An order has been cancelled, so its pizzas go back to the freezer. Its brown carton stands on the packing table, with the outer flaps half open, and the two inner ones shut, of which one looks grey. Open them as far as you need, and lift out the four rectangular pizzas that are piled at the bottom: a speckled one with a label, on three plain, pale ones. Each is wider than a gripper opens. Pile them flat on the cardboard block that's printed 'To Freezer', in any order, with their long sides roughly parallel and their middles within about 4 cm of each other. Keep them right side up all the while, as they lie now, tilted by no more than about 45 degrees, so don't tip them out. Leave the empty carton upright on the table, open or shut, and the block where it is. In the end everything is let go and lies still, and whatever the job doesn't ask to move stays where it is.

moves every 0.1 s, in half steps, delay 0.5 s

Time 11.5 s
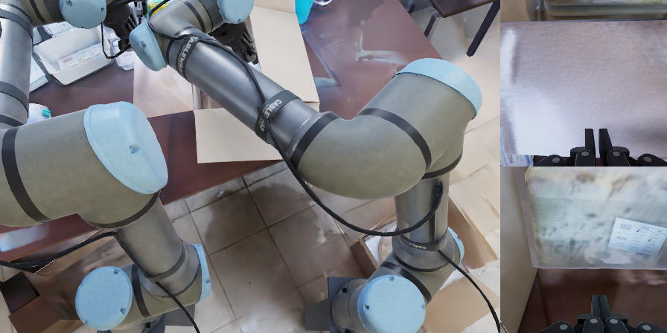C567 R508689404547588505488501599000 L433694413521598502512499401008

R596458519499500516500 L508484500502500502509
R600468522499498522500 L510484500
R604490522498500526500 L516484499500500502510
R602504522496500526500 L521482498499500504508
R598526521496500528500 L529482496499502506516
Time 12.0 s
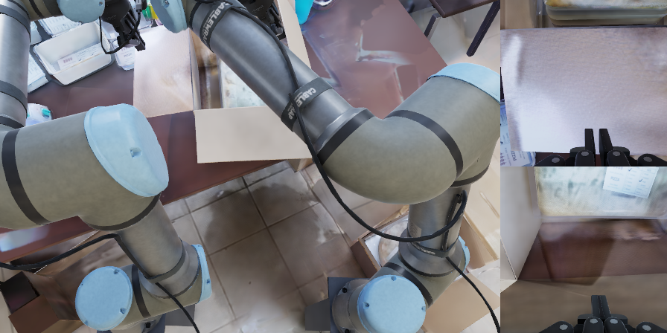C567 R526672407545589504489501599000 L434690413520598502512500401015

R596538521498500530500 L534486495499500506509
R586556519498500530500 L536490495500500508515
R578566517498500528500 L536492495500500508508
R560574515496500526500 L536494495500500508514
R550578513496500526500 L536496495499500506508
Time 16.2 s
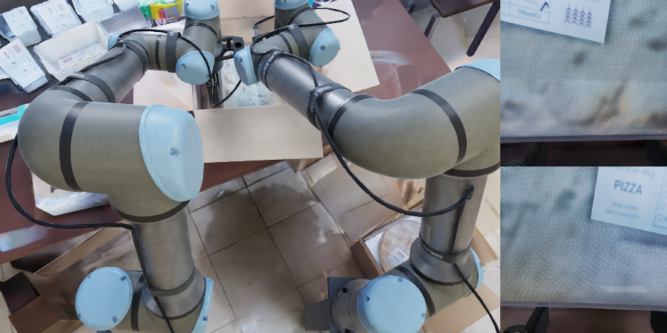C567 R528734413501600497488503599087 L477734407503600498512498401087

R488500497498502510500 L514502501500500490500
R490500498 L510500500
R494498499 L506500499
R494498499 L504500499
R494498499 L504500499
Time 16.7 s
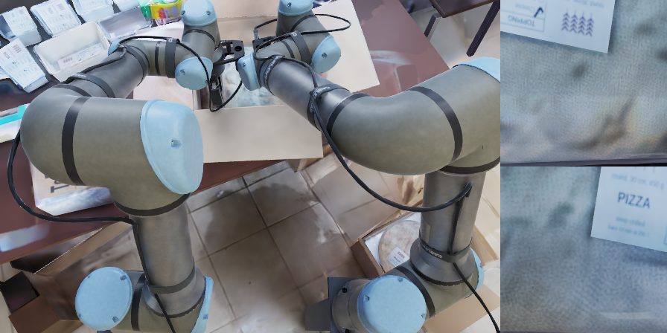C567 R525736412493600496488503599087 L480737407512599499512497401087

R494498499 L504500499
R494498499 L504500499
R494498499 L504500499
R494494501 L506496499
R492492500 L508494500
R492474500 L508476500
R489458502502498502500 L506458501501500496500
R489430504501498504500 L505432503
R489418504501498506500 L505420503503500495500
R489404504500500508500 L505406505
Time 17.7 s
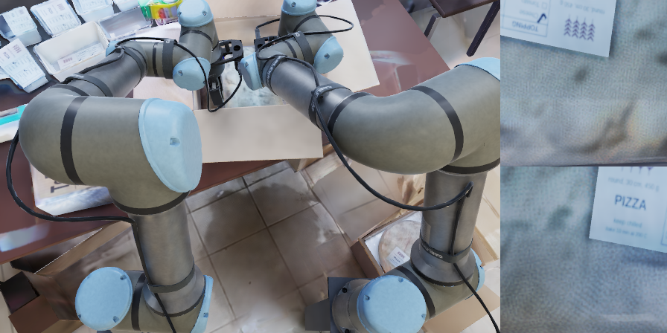C567 R524737412491599495489504599087 L481737407513599499512497401087

R489400504500500508500 L505402505
R489392506500500508500 L505394505
R487388503500500508500 L505394503501500496500
R487390503502500509500 L503394503
R487394503502500509500 L505398503
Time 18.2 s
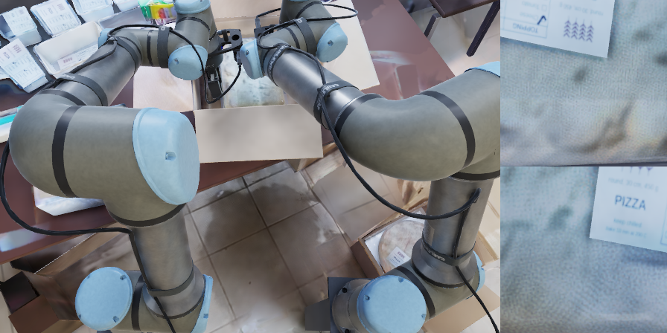C567 R524724412489599495488504599087 L481724407515599499512497401087

R489414502500500508500 L505416503
R489432502501500506500 L507436504
R490460500 L506466501
R492476500 L506482501
R492490500 L506494499
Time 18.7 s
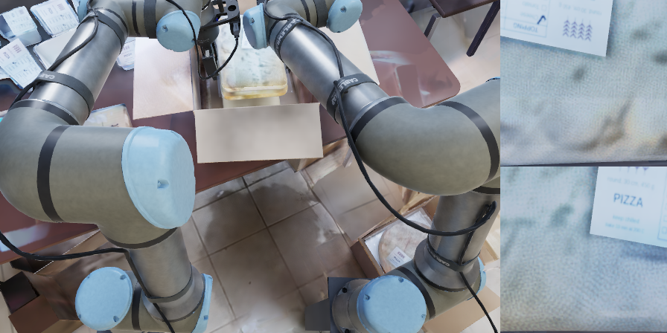C567 R523701413485599495489503599087 L480701408515599499512497401087

R492490500 L508496500
R492492500 L508496500
R492492500 L508496500
R492492500 L508496500
R492492500 L508496500
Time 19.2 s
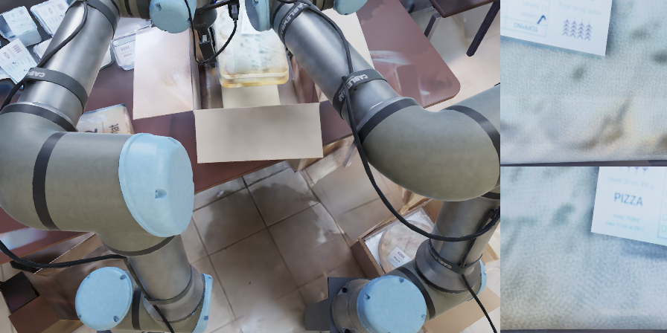C567 R523693413483598495489503599087 L480693408516599499512497401087

R468492489499498504500 L485496486
R443492480499496504500 L460496475500498498500
R410492464501494504500 L427496458500494498500
R396492459502492502500 L416496451500492498500
R385492453502492502500 L406494445502492498500
R385494453500490502500 L404494444502494498500
R383494452502492502500 L404494444502494500500
R383494452501492504500 L404494444500494500500
R383494454501492504500 L402496444500492500500
R383494452499490504500 L404496442500492498500
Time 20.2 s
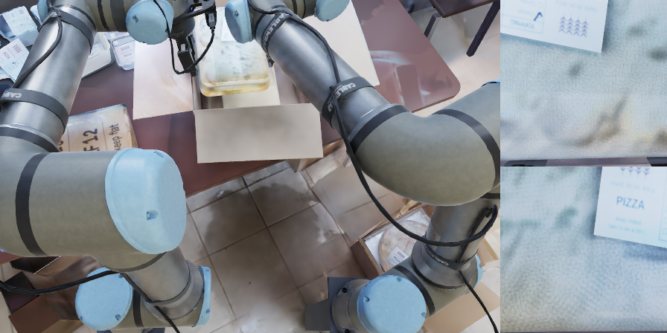C567 R506693406483598494485504599087 L463693399516599500517497401087

R381494452500490502500 L402498442500492498500
R381494452500492502500 L402496444500494498500
R381496452500492502500 L402498444500494500500
R383496452501492504500 L404496444500492500500
R383496452501492504500 L404498442500492500500
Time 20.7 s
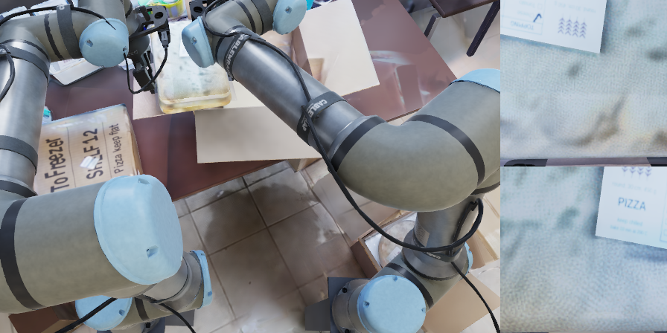C567 R482693396482598493478503598087 L440693386515599501523498403087

R383494452501492504500 L404498444500492498500
R381494452500492502500 L402498444500494498500
R384494450500492502500 L404498442500494498500
R384494450500492502500 L404498442500494500500
R386496451499490504500 L404500442500492500500
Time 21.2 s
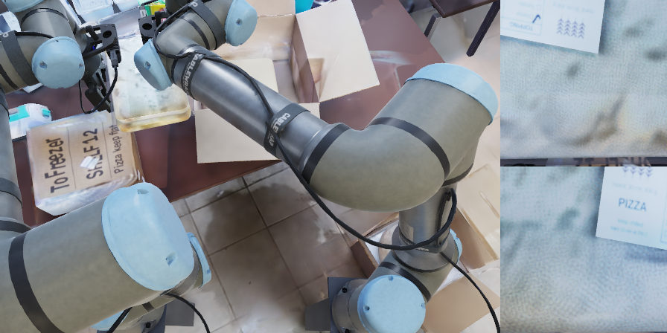C567 R457694386482598492472503596087 L416692373514599502529497404087

R385506453499490504500 L404512444500492500500
R390518452499492504500 L407522445500492500500
R410540460499494504500 L427544458
R429554468 L446558468498496500500
R457570481497496503500 L471574482
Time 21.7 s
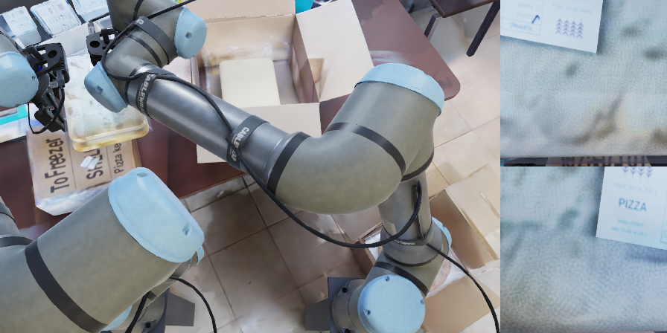C567 R432694375482598490467503594087 L392692360513599503534498406087

R470576485 L484578488496498499500
R485582493497498503500 L498584498
R489582494497500503500 L502584500498500502500
R493578494 L506580501
R493574496497500503500 L506576501498502502500
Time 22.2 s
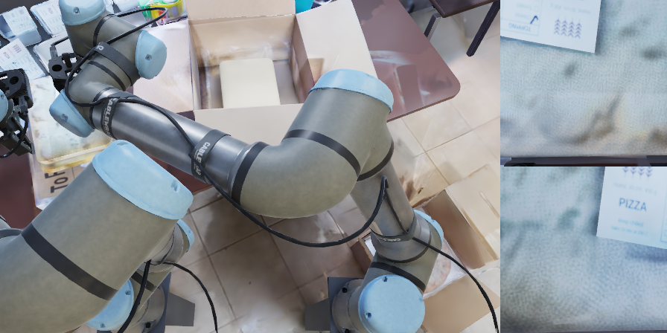C567 R415704368481598489462503593087 L375702351512599503538498408087

R493556496 L506560501
R493540496 L506546499
R493524496 L506530499
R493522496 L506528501
R493512496 L506518501
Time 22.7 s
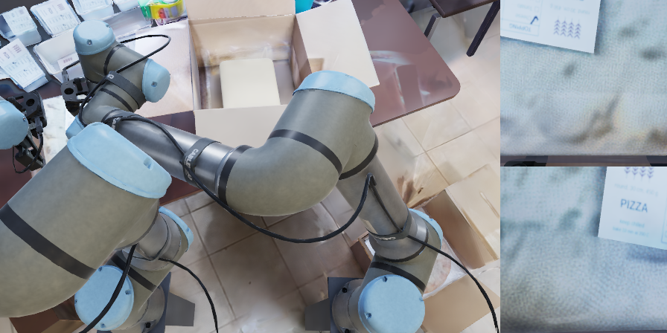C567 R414723367481597487462505592087 L374720351511599501538497408087

R493502496 L506510501
R495498497 L508502500
R495498497 L508502500
R495498497 L508502500
R493496496 L506502499
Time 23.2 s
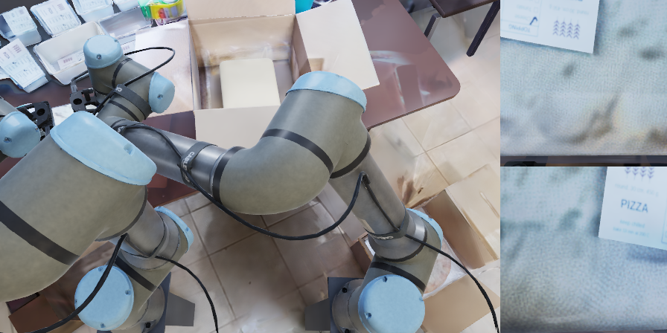C567 R414731367480597487462505592087 L374728351510599500538496408087

R493496496 L506502499
R495496497 L506502499
R502496500501500496500 L498500498
R511496504504498491500 L489500494
R517490506505498487500 L483492492
R517484508507498487500 L481484494
R509454504506500493500 L489458496502498498500
R503428503 L492438498
R500402502501500504500 L496414501505500497500
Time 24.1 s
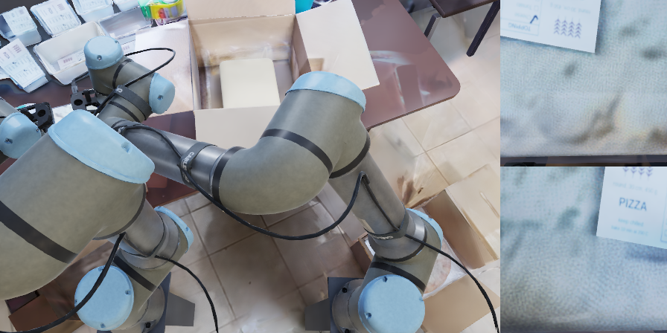C567 R415731368483598487462505592087 L374728350511599500538496407087

R502394502501500504500 L496408501505500497500
R502388502503500507500 L496402499507500495500
R502388502503500505500 L498402500505500497500
R516392510503502505500 L510406508505502497500
R532396515 L523412515504502499500
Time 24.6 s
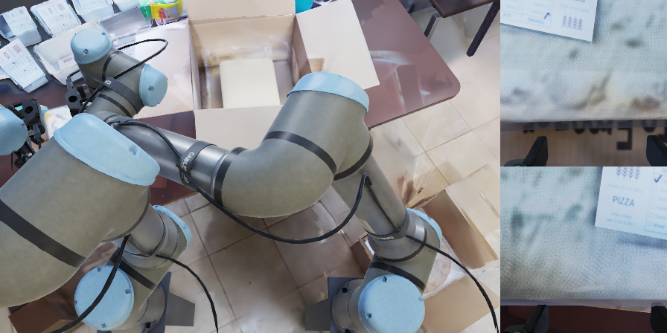C567 R417721368488599490462504592087 L371718349513599501538496408087

R567424529504504501500 L558436535504504501500
R590448538504506499500 L584456549502506502500
R613476547503508497500 L606480560501508504500
R612486549501508496500 L608490560499508506500
R614496549501508494500 L610498561499508506500
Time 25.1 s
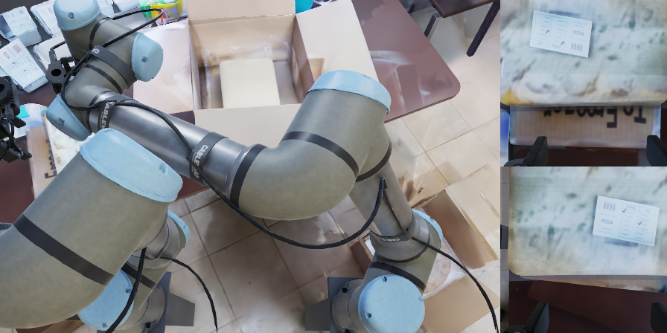C567 R420697369485599492462502593087 L373697350516599505538499407087

R617496548501508494500 L610500561499508506500
R617496548503508495500 L607498562499508504500
R617496548501508496500 L607500562499508506500
R615496547503510497500 L609500562499508506500
R615496547501510496500 L609500562499508506500
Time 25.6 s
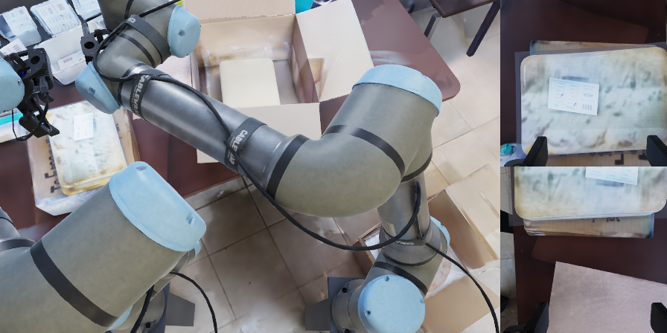C567 R443691379487599494467501595087 L395691363513599505532500405087

R615496547503508495500 L607498562499508504500
R616496550501508496500 L607498562499508504500
R617496548501508496500 L607500562499508506500
R617496548501508496500 L609500562499508506500
R617496546503508495500 L609500562499510506500
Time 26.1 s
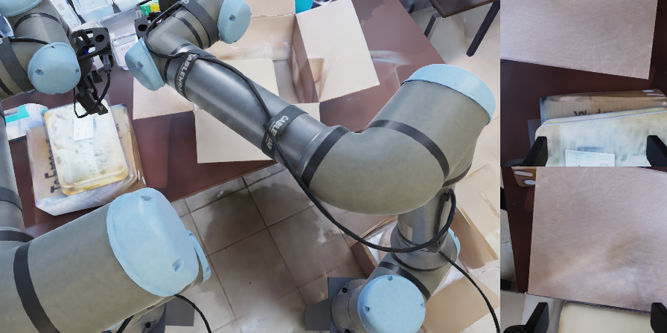C567 R469691390491600496474501597087 L420691377509600503526501403087

R617496548503508495500 L609498562499510504500
R617496548501508494500 L609500562499508506500
R615496547501508496500 L609500562499508506500
R609508546501508496500 L604512559499508506500
R605520543501508496500 L600522556499508504500
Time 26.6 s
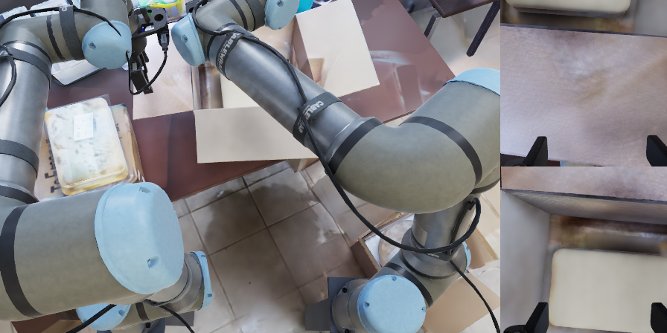C567 R495691401494600498480501598087 L445691391505600502520500402087

R575550531501506496500 L571552540
R549572519 L545572526
R519590508 L516588510
R509590504 L507590504
R500572500 L500574500
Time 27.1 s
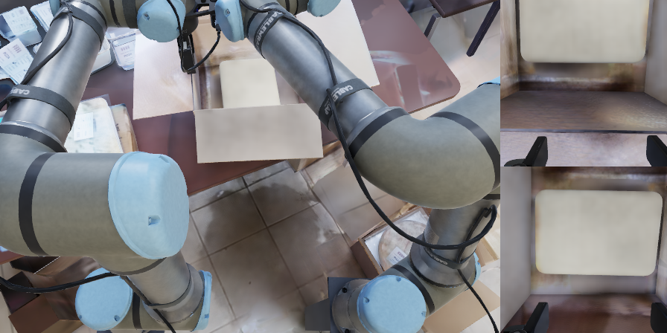C567 R521692412498600499487501599087 L470693405501600500513500401087

R500558500 L500560500
R500528500 L500532500
R500512500 L500514498
hold
hold
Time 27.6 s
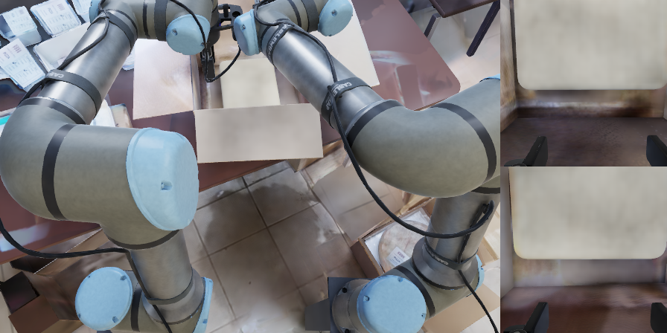C567 R527710414499600499488501599087 L476711408501600501512501401087

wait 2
R500516500 L500514500498502502500
R502530500 L500530500
R502560500498500498500 L500558500496500499500
R502576500497500497500 L502572498
R502582500 L502578498
R502576500496500499500 L502572500498500500500
